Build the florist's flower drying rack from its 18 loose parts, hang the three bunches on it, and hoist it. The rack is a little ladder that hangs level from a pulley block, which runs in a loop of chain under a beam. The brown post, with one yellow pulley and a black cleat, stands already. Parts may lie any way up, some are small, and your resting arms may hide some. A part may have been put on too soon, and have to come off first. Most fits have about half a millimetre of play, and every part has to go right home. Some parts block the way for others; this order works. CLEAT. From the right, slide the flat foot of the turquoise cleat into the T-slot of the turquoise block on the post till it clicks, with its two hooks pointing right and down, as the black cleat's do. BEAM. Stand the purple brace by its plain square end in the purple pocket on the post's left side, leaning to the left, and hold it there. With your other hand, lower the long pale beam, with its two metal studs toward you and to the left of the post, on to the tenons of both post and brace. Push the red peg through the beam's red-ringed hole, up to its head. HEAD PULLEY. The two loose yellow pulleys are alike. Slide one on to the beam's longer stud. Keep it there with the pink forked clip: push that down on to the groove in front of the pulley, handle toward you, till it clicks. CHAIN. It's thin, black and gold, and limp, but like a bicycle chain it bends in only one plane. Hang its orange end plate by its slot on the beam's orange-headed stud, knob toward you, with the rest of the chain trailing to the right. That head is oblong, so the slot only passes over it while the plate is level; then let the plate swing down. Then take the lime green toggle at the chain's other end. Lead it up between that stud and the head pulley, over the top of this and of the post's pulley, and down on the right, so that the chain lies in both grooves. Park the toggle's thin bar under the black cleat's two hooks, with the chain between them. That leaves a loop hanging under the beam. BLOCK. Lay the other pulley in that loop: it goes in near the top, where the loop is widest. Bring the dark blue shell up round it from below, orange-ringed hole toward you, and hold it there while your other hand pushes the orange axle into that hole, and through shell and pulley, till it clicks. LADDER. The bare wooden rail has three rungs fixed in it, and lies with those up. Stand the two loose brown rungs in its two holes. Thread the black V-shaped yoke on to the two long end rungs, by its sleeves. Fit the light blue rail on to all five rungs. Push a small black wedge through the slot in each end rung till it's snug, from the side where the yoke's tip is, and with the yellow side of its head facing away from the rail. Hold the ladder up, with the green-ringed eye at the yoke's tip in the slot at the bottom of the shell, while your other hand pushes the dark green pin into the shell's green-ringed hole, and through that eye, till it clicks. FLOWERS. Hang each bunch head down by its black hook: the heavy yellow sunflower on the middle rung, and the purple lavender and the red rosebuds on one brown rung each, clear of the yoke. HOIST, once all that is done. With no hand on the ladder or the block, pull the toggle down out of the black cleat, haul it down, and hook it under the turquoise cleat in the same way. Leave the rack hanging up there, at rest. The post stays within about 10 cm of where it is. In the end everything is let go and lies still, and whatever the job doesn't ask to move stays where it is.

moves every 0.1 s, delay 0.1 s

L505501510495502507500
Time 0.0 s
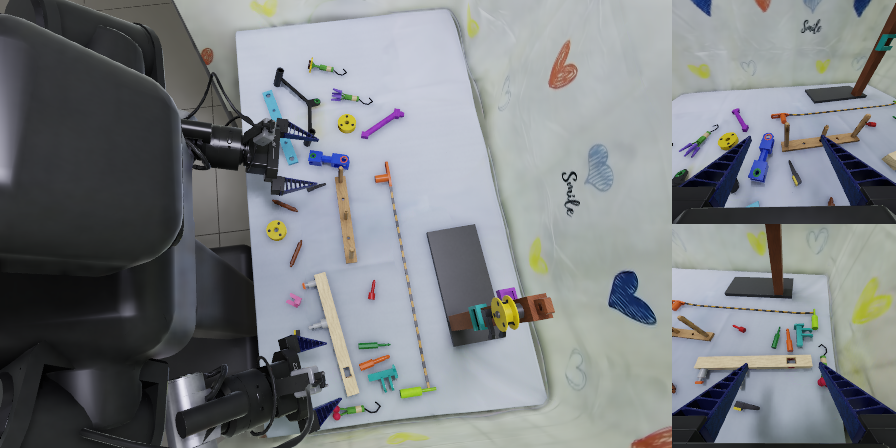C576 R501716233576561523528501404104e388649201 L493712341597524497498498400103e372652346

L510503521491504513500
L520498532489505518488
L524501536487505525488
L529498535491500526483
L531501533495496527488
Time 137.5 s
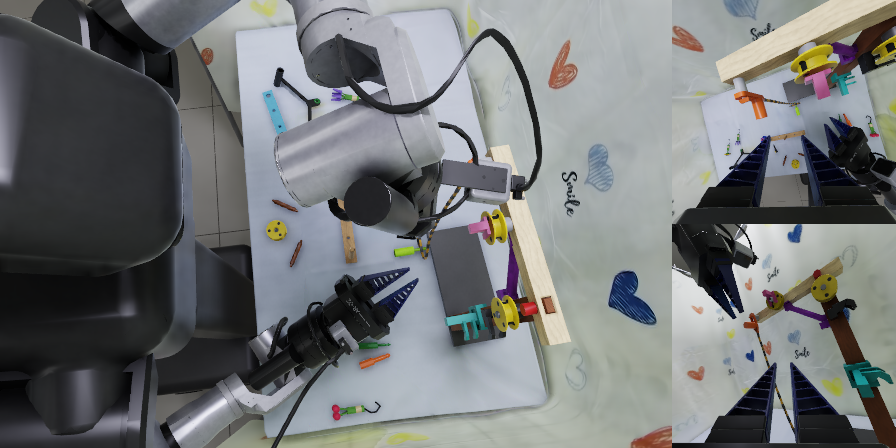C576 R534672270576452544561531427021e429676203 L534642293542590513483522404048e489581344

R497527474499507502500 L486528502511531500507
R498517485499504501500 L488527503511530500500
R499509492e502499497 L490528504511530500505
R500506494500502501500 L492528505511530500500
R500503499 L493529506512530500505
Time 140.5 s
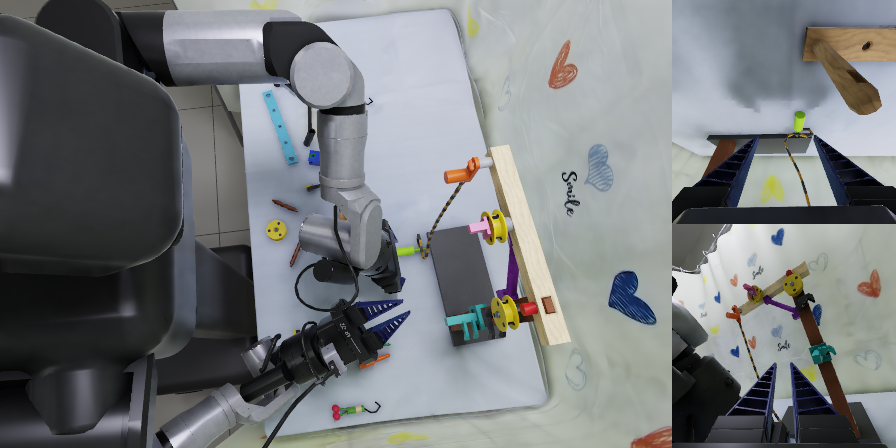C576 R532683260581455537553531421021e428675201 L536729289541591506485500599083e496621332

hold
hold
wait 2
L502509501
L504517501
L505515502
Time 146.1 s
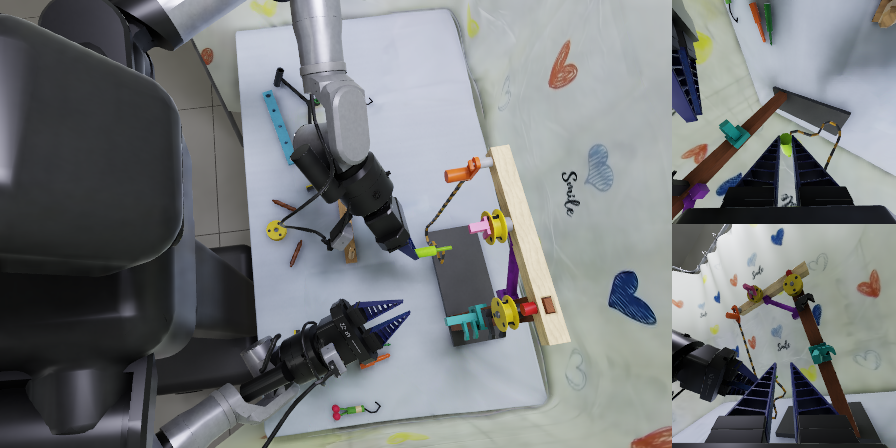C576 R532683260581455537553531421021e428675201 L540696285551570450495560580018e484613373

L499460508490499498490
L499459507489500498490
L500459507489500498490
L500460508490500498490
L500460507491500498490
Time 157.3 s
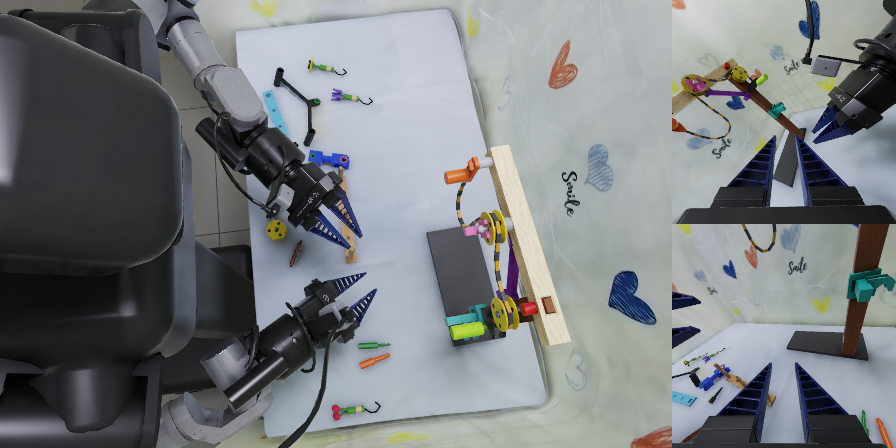C576 R517700275573529561557523421036e413667196 L510676288567513427436561452030e422652390

R476515525480477511506 L482521551486497527500
R474515526480475509509 L484523551488497528500
R472515527482473507506 L485525551489498528500
R471515526483472504509 L487527550491498529505
R470518525482471503507 L488530550492498531505
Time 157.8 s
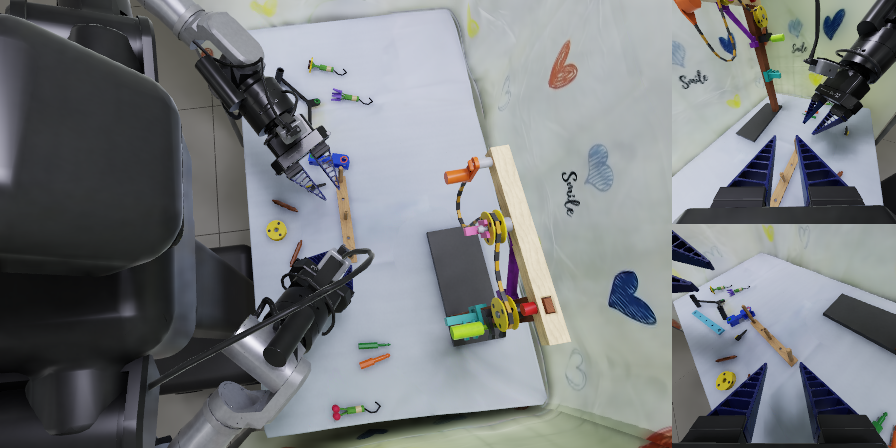C576 R503710288534565568584511447050e437673195 L500687314559528425420507440031e411632397

R468518525483470501510 L490531548494498531500
R467517525484470499507 L492534548495498532500
R463518523484470498509e538502537 L494536545497498533500
R461518523485470498507e534500541 L497539545499498533500
R457518521485470497511 L499540542501498532500
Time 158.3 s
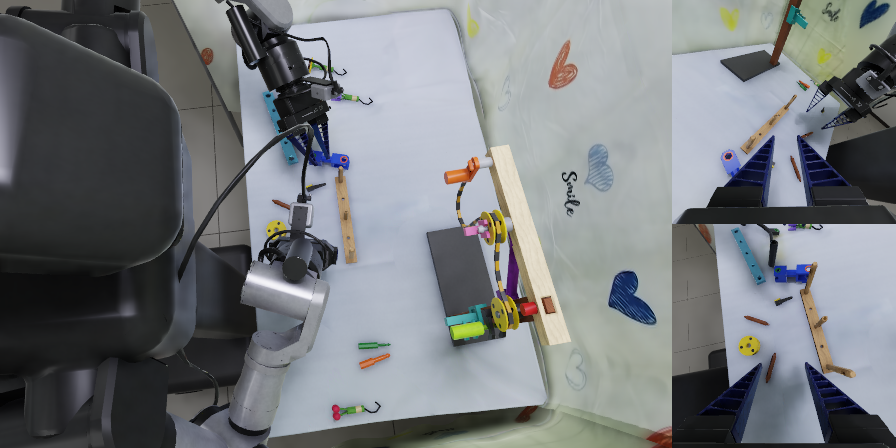C576 R484720300499585553600502498065e463674208 L495704337538550422437453439035e426620402

R455519519485469495508 L501543540503497531500
R467514513490479497506 L503544537504497530500
R481509507494489498500e520490518 L505546536506497530500
R490505503496494499500e522489509 L505533526505498521500
R495503501498495499500 L505519516504498511500
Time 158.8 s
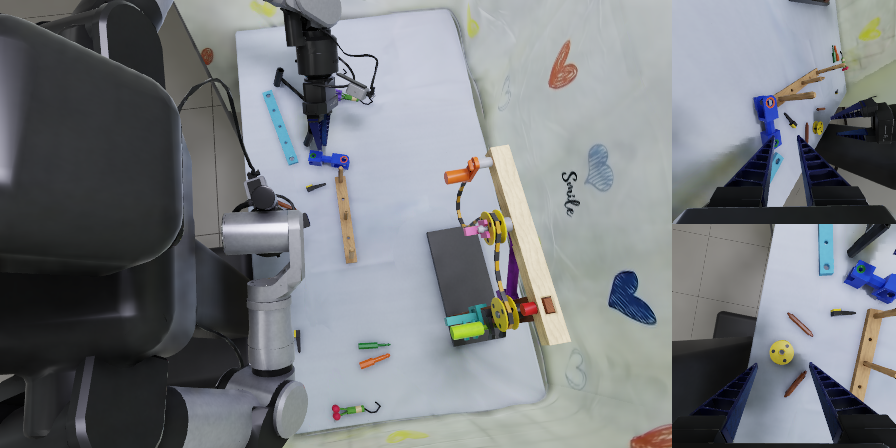C576 R468727307487593533594501535076e474672224 L495726355508567426474430434035e445632397

R498502500 L501511510502499506500
R498501501 L500506505501500504500
Re511493500 L500504504
Re511493500 L500501501
R502500499
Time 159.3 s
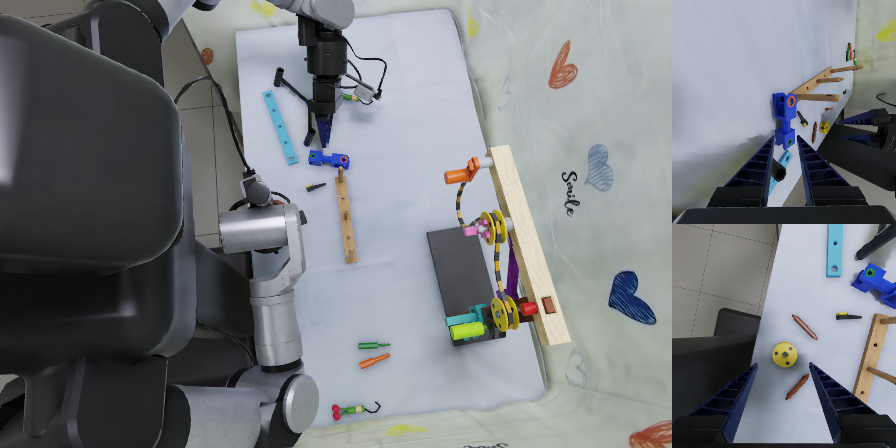C576 R467727308486594532593501537076e478670225 L496731359503569428482429432035e451637394

hold
L499501502
L499501502
hold
hold
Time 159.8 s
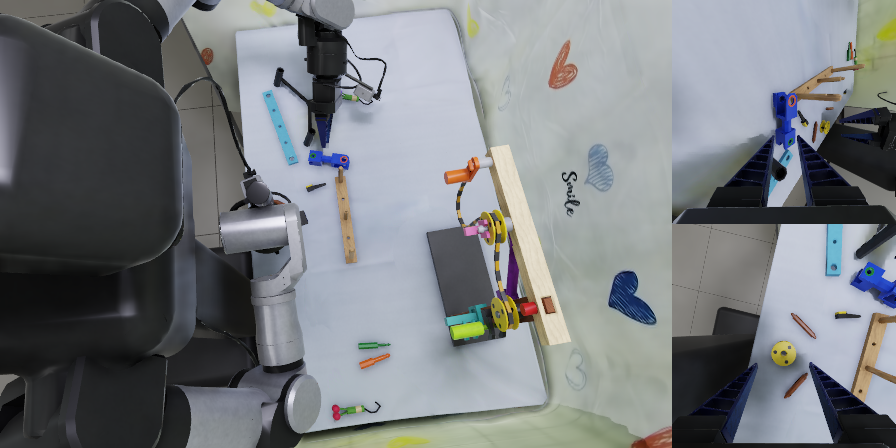C576 R467727308487594532593500537076e479669225 L496731359503569428482430431035e451637394

hold
hold
hold
hold
hold
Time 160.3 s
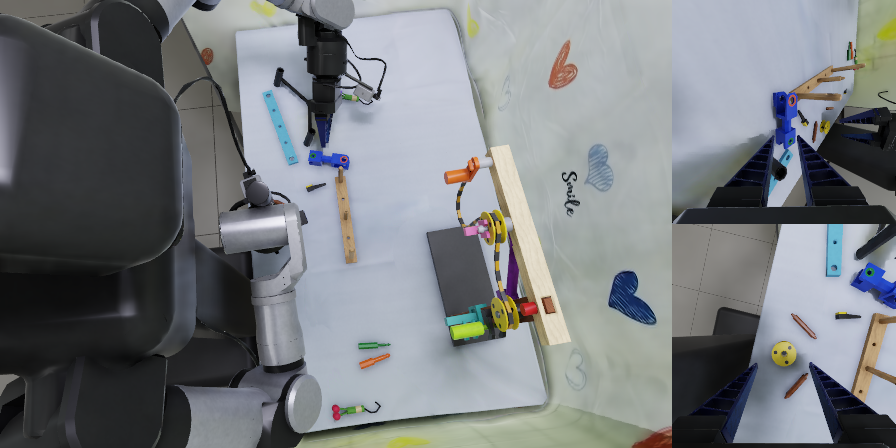C576 R467727308487594532593501538076e479669225 L496731359502569428482430431035e451637394

hold
hold
hold
hold
hold
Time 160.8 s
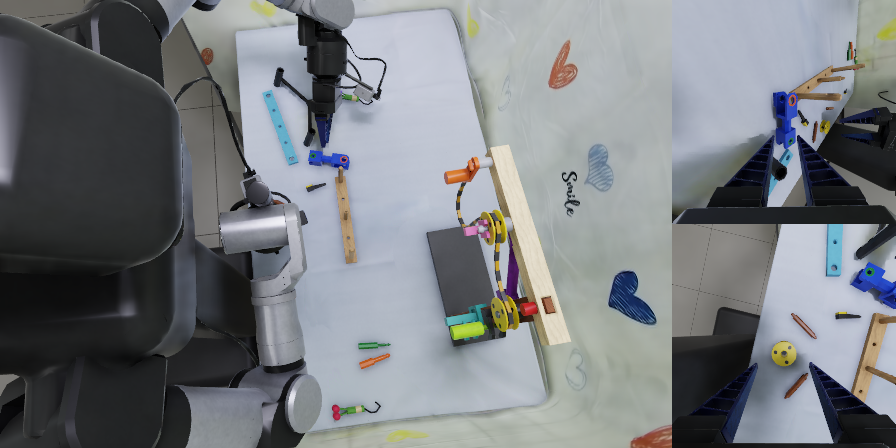C576 R467727308487594532593501537076e479669225 L496731359502569428482430431035e451637394

hold
hold
hold
hold
hold
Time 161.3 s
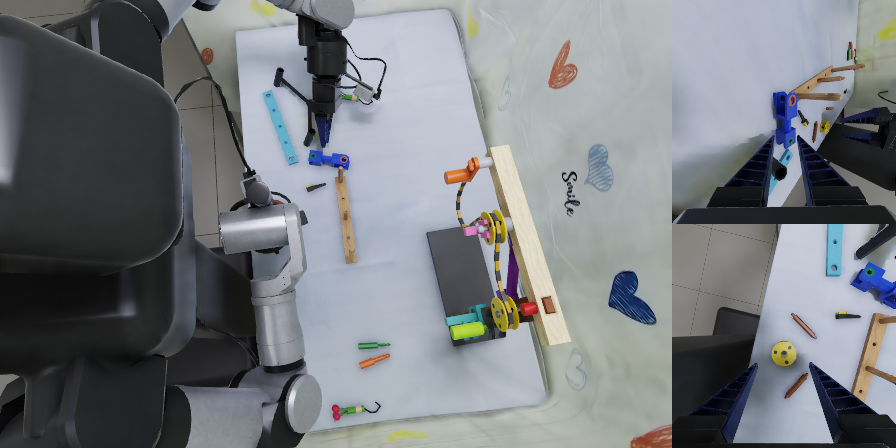C576 R467727308487594532593501537076e479669225 L496731359502569428482430431035e451637394

hold
hold
hold
hold
hold
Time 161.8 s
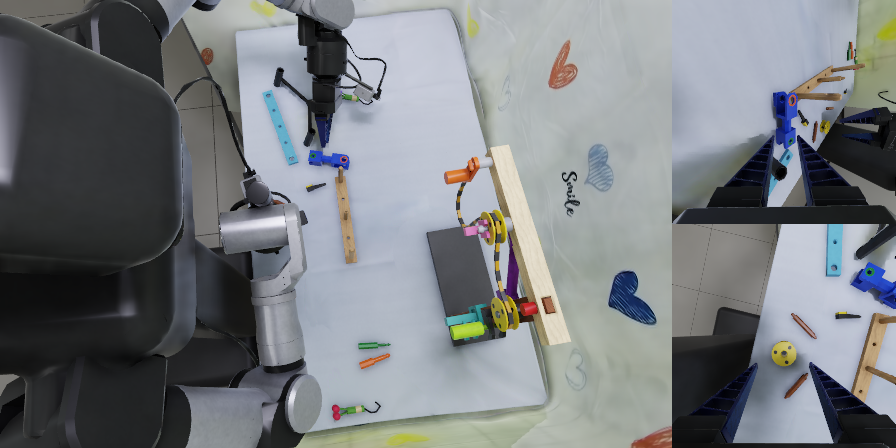C576 R467727308487594532593501537076e479669225 L496731359502569428482430431035e451637394

hold
hold
hold
hold
hold
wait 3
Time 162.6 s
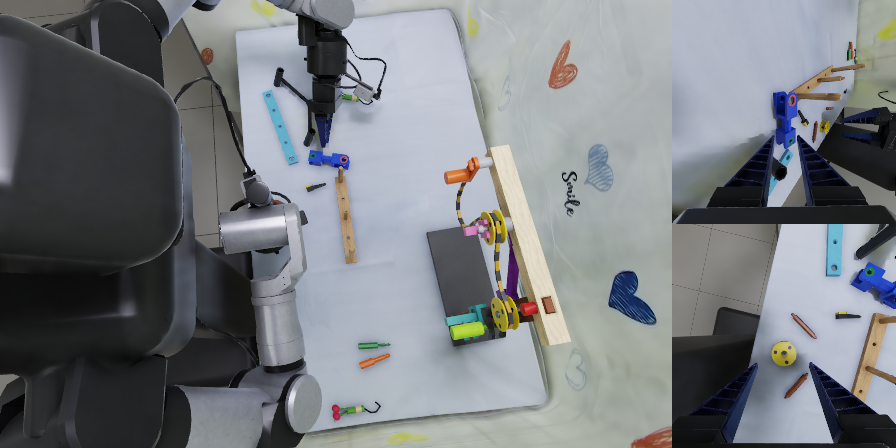C576 R467727308487594532593501537076e479669225 L496731359502569428482430431035e451637394

hold
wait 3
R499508501500500500492 L500505494500500500493
R499515502501500500492 L500510489500500500493
R499515502 L499510488
R499512501e503498501 L499508491
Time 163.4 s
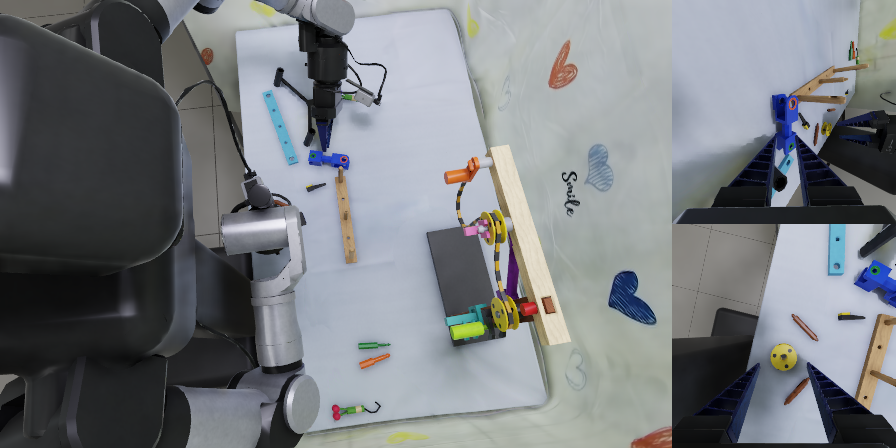C576 R467731308487593533593500537069e478670225 L496733356503570428482430431029e452638393

R499509502e505497502 L499507493
R500508500 L499506494
R500505500 L499504496
R500504501 L499504497
R500505501 L499504496
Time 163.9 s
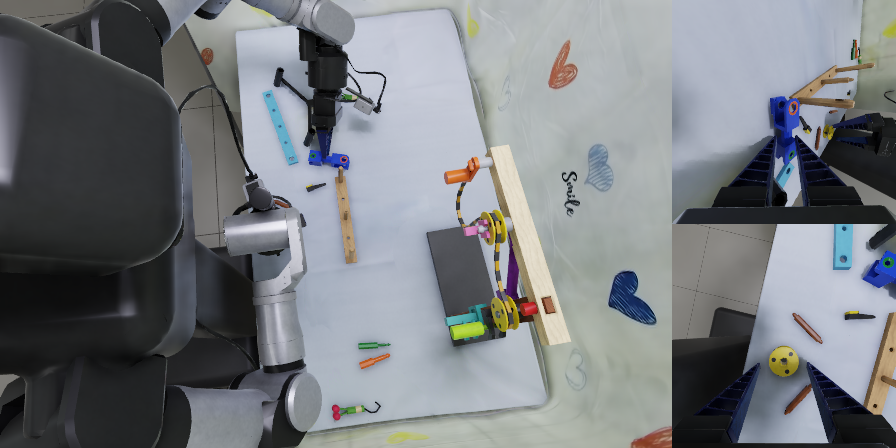C576 R466735309487594533593500537069e479669225 L496736353502570428482430431029e452640392

R499505502 L499504495
R498505502e505497502 L499504496
R498504502e506496502 L499503497
R501502500 L499502499
hold
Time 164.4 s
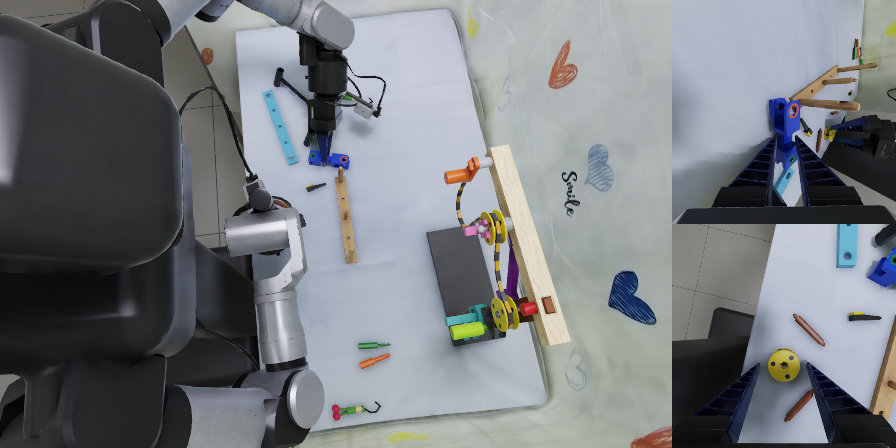C576 R466737310486593533593500537069e480669225 L496737352502569428482430431029e452641391

R500500500500500500463 L499501499501500500478
R500500500500500500463 L499501499501500500478
R500500500500500500478 L500500500500500500490
R500500500500500500487 L500500502500500500491
R500500500500500500488 L500500500500500500491
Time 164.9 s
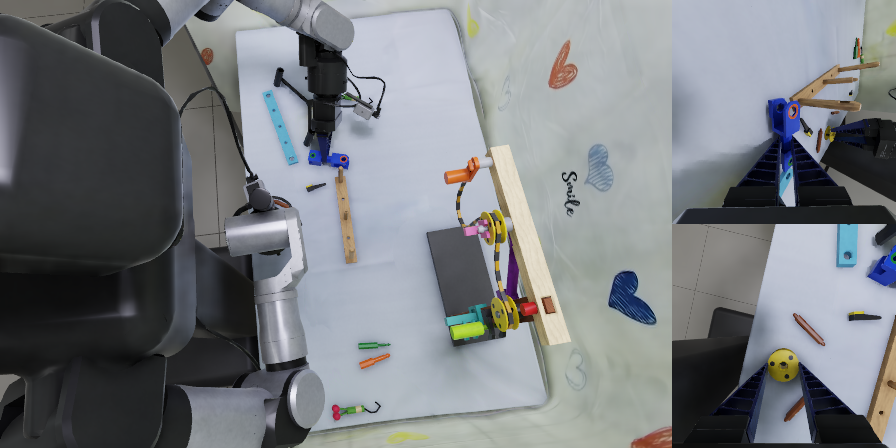C576 R466737310487594533593500537045e480668225 L496738352502570428482430431016e452640392

R500500500500500500488 L501500499500500500491
L501500500
L500500500
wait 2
R500491500 L500485500
R500482500 L500470500
R513476502500504498490 L501478499
R526474502500508497490 L501492497
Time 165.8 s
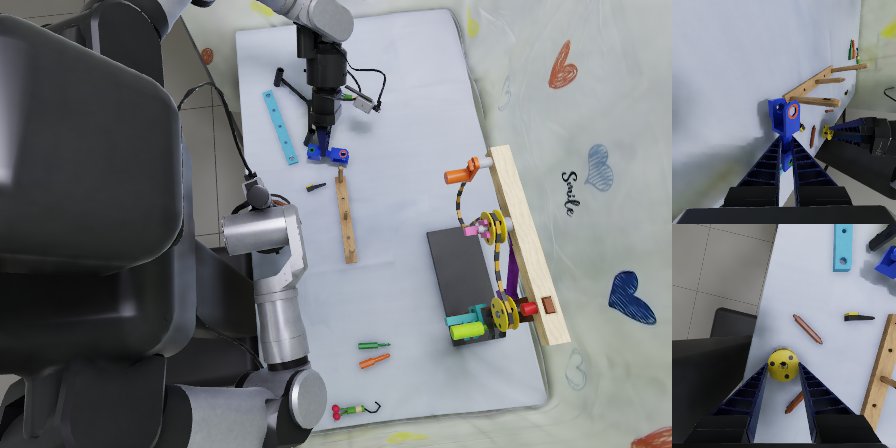C576 R467733309487594532593500536045e482667226 L495731352502570429482430431016e451636394

R540475503501513495490 L500498498
R549478503501517494490 L501499498
R553478503501518492490e517486501 L501499499
R553477503502519490490e517484502
R553476502504518488490
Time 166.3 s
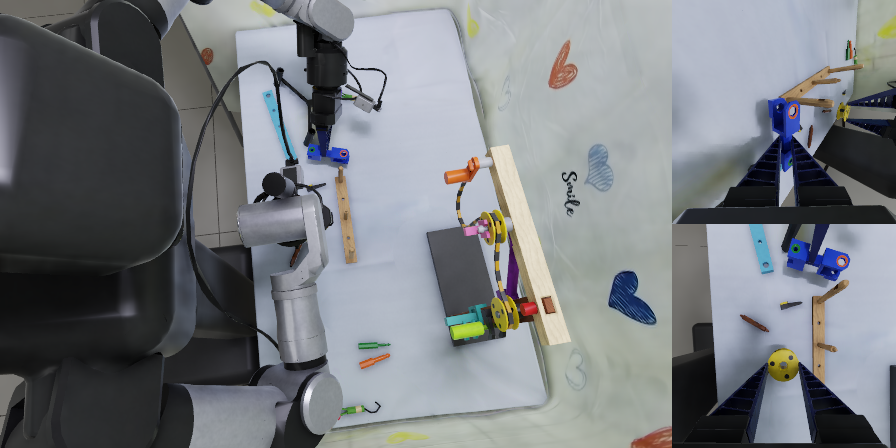C576 R490721310507594534599490508045e487663226 L496731352502570429482430431016e450635395

R550474502506518487490
R548471502509518486490
R546469502512518484490
R542466499515518483490e502498488
R537464498517517482490e499501486
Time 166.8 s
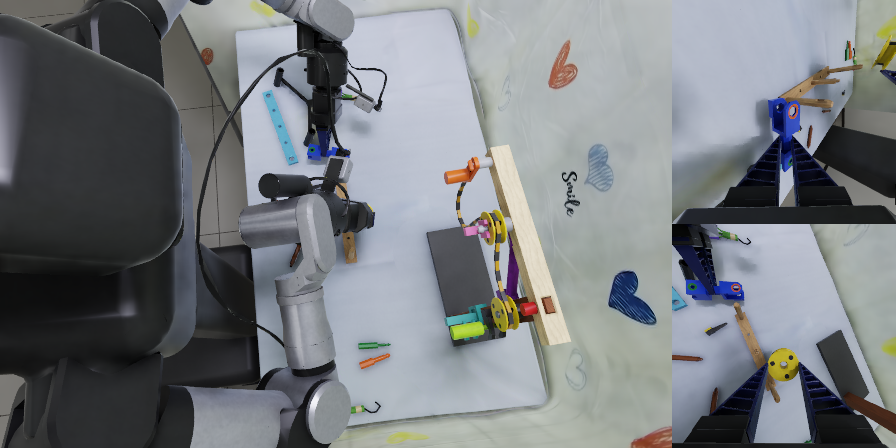C576 R517706311545580540589466469045e490661224 L496730352502570428482430431016e450635395

R533462496519516481490
R527463495521515482490
R522463492522514482490
R518462490523513482490
R514462488523512482490
